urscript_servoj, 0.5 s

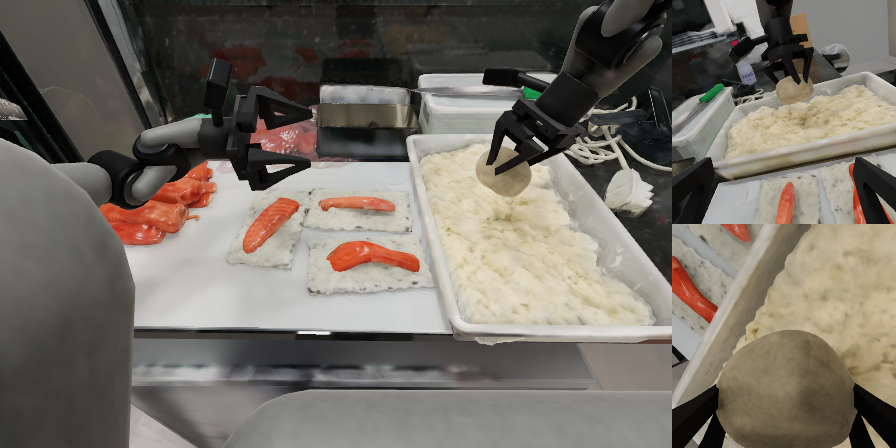R joints -78 56 -60 -95 75 77 -32, 466 -185 147, -2 38 -93, 55 -77 -32, 68. L joints -53 66 -67 -95 68 -43 -65, 469 108 196, 1 -100 1, -96 -1 -27, 87. Torso joints 709. Base. Camera 66 60 444, 69 1 -72, 0 -100 0
servoj([-1.3570, 0.9789, -1.0449, -1.6618, 1.3071, 1.3486, -0.5621]) # right
rq_move(62) # right
servoj([-0.9270, 1.1560, -1.1721, -1.6555, 1.1808, -0.7545, -1.1381]) # left
rq_move(8) # left
set_torso([0.709])
set_base([0.000, 0.000, 0.0000])

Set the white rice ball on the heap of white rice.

servoj([-1.5042, 0.8390, -1.2699, -1.5844, 1.3734, 1.4076, -0.2524]) # right
rq_move(71) # right
servoj([-0.9259, 1.1560, -1.1721, -1.6555, 1.1793, -0.7531, -1.1406]) # left
rq_move(6) # left
set_base([0.000, 0.000, 0.0004])
